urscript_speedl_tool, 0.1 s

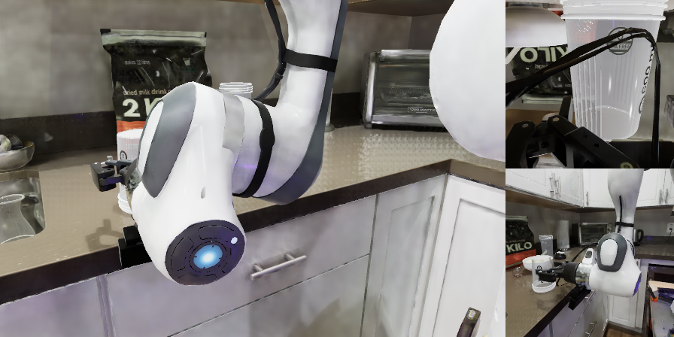R -190 166 569, -44 2 90, -90 1 -44, 88. Camera 268, 0 31 95, 100 0 0

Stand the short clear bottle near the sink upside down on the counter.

speedl(in_tool([-0.025, -0.002, -0.076, 0.00, 0.00, 0.00]), a=5)
rq_move(0)
